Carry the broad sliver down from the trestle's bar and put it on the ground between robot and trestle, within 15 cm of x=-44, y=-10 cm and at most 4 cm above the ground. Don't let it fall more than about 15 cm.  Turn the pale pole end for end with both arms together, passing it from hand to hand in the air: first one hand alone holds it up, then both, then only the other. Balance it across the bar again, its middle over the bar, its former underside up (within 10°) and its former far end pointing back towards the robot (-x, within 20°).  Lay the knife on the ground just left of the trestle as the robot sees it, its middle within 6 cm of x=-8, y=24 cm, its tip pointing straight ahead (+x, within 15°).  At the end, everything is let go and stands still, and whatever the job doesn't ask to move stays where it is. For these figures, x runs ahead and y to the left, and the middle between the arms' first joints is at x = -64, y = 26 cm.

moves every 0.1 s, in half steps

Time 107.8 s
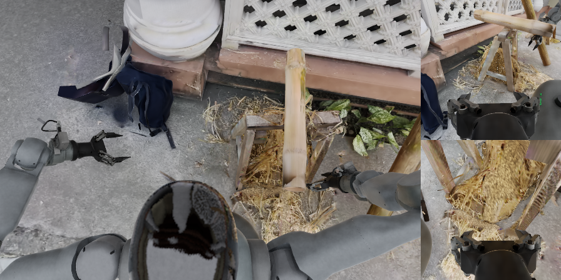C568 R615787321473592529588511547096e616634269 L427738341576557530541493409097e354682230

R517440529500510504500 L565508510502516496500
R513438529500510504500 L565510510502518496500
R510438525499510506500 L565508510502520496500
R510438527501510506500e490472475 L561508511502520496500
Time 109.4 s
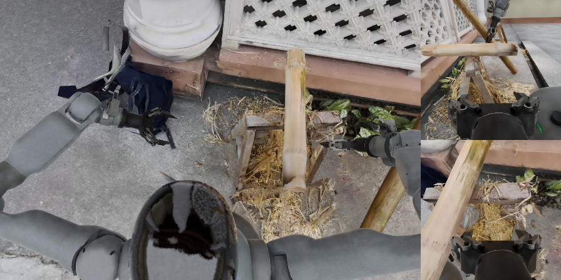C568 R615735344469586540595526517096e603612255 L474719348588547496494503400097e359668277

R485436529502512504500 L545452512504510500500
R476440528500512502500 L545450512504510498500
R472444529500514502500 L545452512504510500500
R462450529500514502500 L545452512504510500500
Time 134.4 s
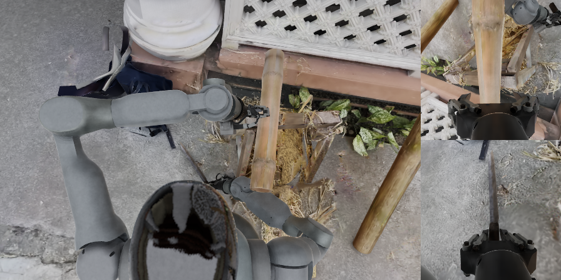C568 R500854333450582527582534546025e592750255 L544712358552580529415550516095e415648324

R507488574508536495490
R508490570506536497490e474514504
R510492569504536498490e473512512
R516494571503534494490
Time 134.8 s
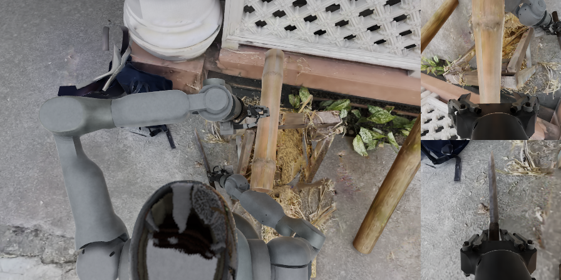C568 R503853347463583542593529524025e586753254 L544712358552580529415550516095e415648324

R512490569504536496490
R510488565506534497490
R507490556504528498490
R506492540502520498490e476506518
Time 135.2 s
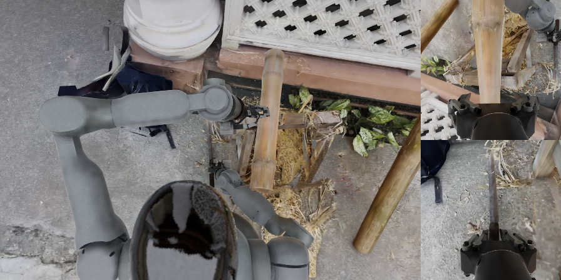C568 R506852358477583550597525504025e577757255 L544712358552580529415550516095e415648324

R503498536504516498490e482502522
R505506530504512498490
R499510516502508500490
R499510510
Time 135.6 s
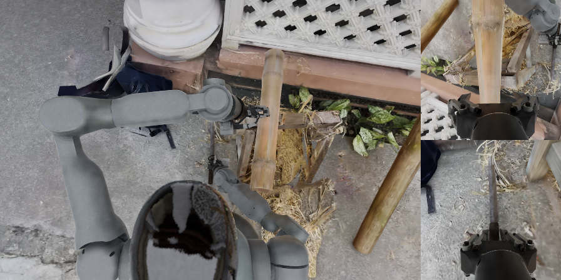C568 R507854362482583553597523497025e574758258 L544712358552580529415550516095e415648324

R501510508
R501508506
R499508506
R499510506e501496516
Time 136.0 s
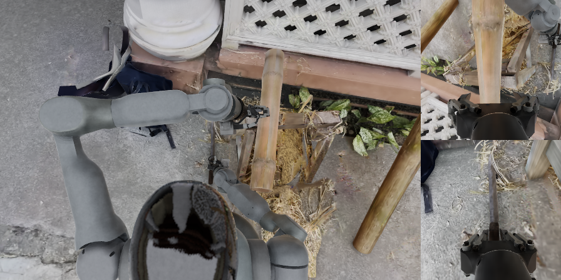C568 R507856363482583553597523496025e573758258 L544712358552580529415550516095e415648324

R499512506e501496516
R500508504
hold
R498496504
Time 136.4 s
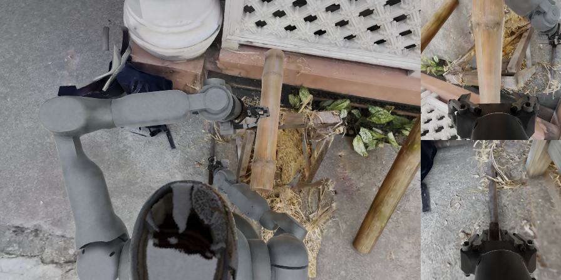C568 R507858363482583553597523496025e573757260 L544712358552580529415550516095e415648324

R499494506
R500496504
R500496504
R500498502
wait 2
R500498502500500500524
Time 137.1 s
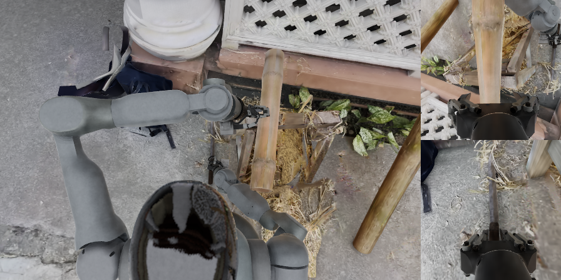C568 R507858363482582554597524497026e573757260 L544712358552580529415550516095e415648324

R500498502500500500524
R500500500500500500521
R502504496498500498507
R502504496
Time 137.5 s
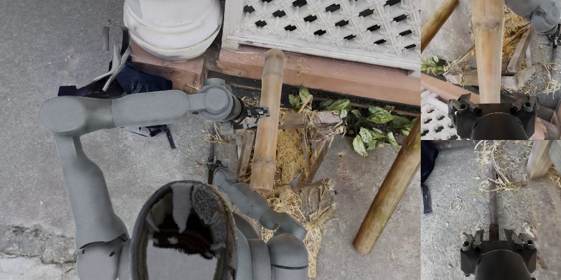C568 R507857363482582554597523497048e574757260 L544712358552580529415550516095e415648324

hold
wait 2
R505480486
R509458471
R511438463
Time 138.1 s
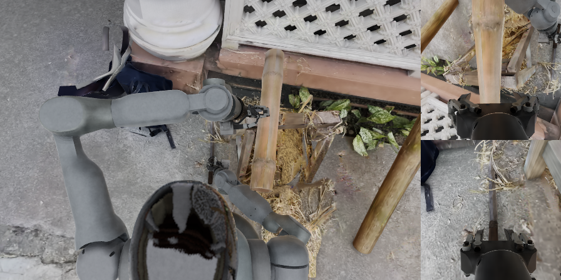C568 R508852359483583553597523496048e577757257 L544712358552580529415550516095e415648324

R515430461
R508454477
R502482496
hold
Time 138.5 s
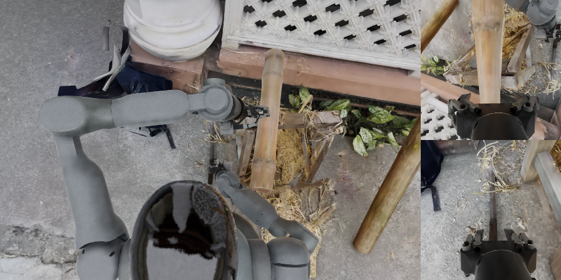C568 R509845356482583553597523496048e582756252 L544712358552580529415550516095e415648324

hold
hold
hold
hold
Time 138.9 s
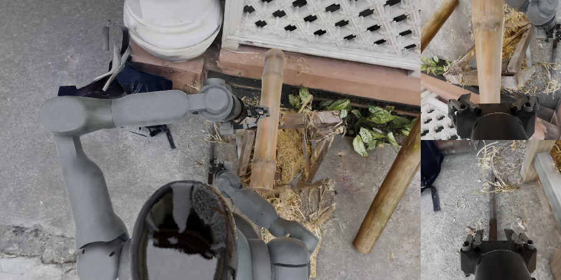C568 R509845356482583553597523496048e582756252 L544712358552580529415550516095e415648324

hold
hold
hold
hold
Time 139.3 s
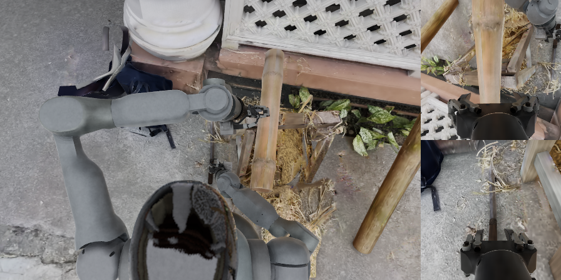C568 R509845355482583553597523496048e582756252 L544712358552580529415550516095e415648324

hold
hold
hold
hold
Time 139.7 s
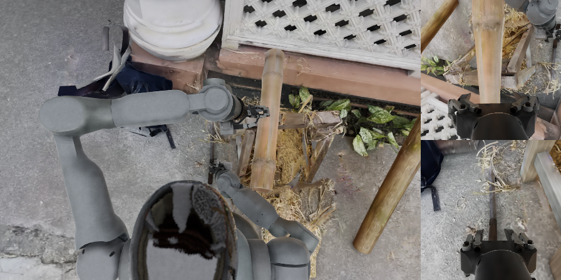C568 R509845355482583553597523496048e582756252 L544712358552580529415550516095e415648324

done
